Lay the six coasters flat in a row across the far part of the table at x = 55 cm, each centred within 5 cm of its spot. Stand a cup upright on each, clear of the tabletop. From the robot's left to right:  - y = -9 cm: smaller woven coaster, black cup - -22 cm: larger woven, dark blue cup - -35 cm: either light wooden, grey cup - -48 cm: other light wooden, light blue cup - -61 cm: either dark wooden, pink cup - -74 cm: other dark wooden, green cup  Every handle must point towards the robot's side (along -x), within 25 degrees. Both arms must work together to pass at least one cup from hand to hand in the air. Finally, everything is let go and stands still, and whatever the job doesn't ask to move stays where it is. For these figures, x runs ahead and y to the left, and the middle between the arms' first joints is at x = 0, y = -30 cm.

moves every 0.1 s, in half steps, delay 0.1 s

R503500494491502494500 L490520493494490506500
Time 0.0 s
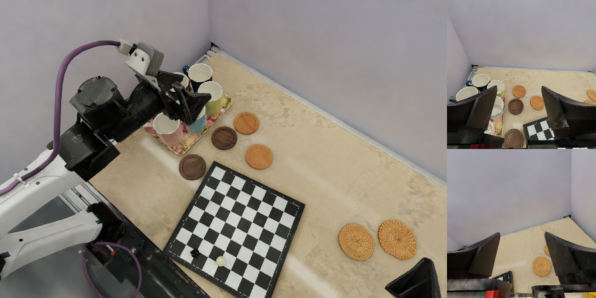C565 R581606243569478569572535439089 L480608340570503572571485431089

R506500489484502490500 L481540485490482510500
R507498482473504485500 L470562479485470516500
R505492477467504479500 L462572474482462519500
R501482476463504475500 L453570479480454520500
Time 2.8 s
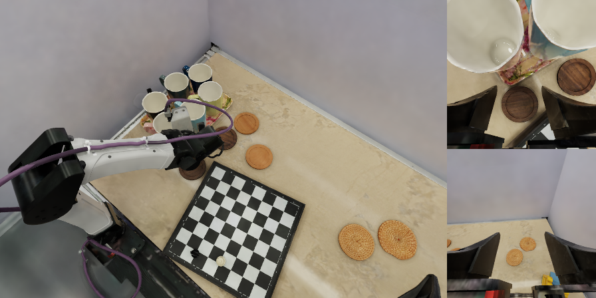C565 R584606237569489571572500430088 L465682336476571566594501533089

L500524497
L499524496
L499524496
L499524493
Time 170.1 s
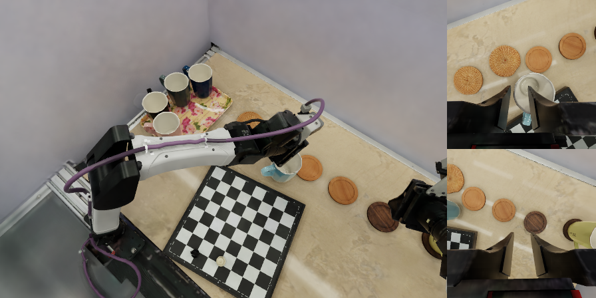C565 R601652285521570568596499471033 L541663325564567538550501414034

R439488525501520496500 L486530495497500511500
R448488519503516497500 L490526496497500509500
R446488520503516497500 L491500497496500507500
R452488518503520497500 L494470500
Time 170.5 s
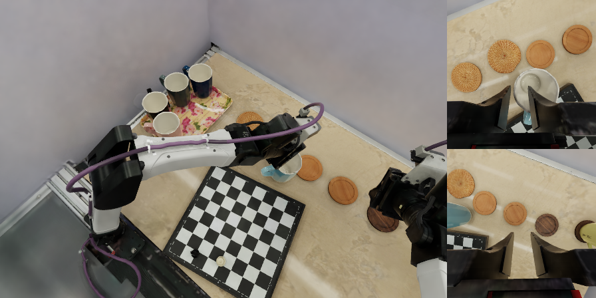C565 R591652291523570567595499468033 L540667324561570537550502413034

R442488525503520497500 L499442501
R452488518503516497500 L509434503
R449490520501516499500 L504418513503500491500
R455492520500520497500 L495410520504500493500
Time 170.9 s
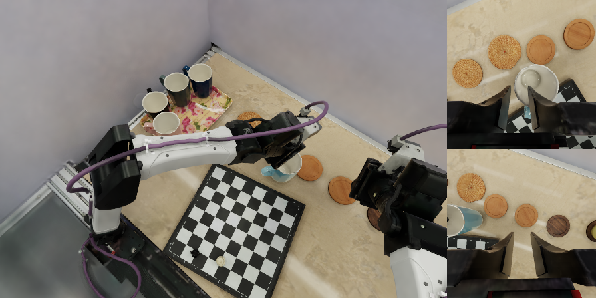C565 R581652296526570566594499465033 L539664323559573535549502413034

R447494529500522497500 L489390528503500491500
R456494525500516497500 L495392528504498490500
R455504526499518499500 L483390540504498487500
R461518523494520500500 L467396546503500489500
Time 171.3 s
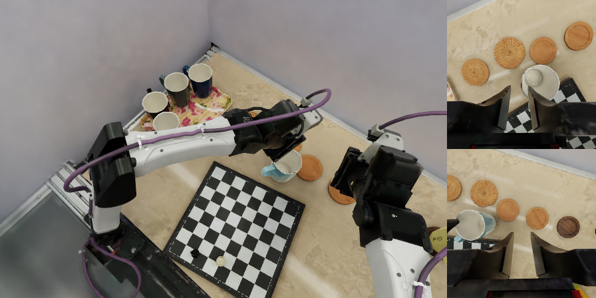C565 R571649302529568567592499462033 L537658327557574535550502413034

R451522530493522499500 L455392557503502489500
R456520522493518499500 L467390548505502486500
R454522519492518500500 L468388550508502483500
R458522517492520500500 L465396547507504484500
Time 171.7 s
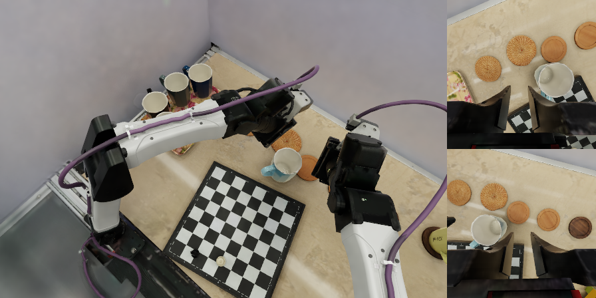C565 R561651308531568566591499458033 L530653336555576535551502414034

R452520526493522499500 L457402556507506484500
R461522517493518499500 L468408547507504484500
R466526509491516497500 L462416556507504484500
R479526504491518497500 L464422554508506483500
